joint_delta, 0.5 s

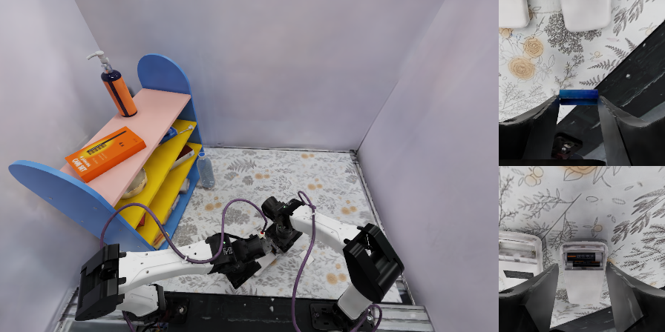R joints 40 99 65 -54 5 85, 217 -94 40, 8 -6 -100, -71 -71 -1, 51. L joints -68 86 61 -50 -3 -16, 102 47 82, 14 -21 -97, -78 -62 2, 43. Camera -75 8 859, 64 1 -77, 4 -100 1

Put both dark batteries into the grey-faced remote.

R461497501506440452499 L500500500500500500493
